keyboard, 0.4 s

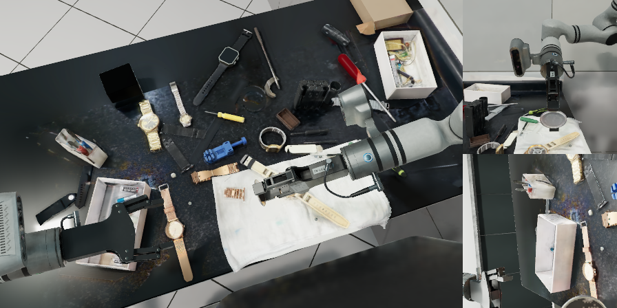R 61 563 151, -90 37 -22, 38 93 4, 48. L -113 530 88, 92 29 28, 29 0 -96, 62. Camera 703, 0 93 36, 100 0 0

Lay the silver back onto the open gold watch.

R> d9 f13 w7 i1 e2 l11 x4 L> a44 r4 s14 k3 j8
